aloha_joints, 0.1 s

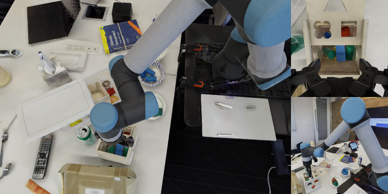R joints -153 -56 103 -137 -90 126, 479 389 169, 0 0 -100, -99 16 0, 79. Camera 353 583 964, 3 -45 -89, -100 -7 0
[-2.676, -0.985, 1.806, -2.396, -1.575, 2.199, 0.93]

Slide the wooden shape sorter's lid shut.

[-2.810, -1.054, 1.954, -2.474, -1.574, 2.065, 0.93]
